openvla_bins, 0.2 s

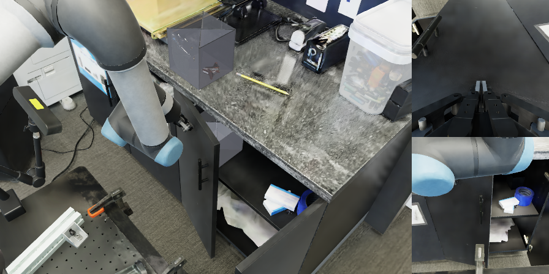R -57 -35 1229, 44 36 82, -56 -61 56, 1. Camera 1179, 0 -68 -74

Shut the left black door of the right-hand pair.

135 131 128 130 129 124 1
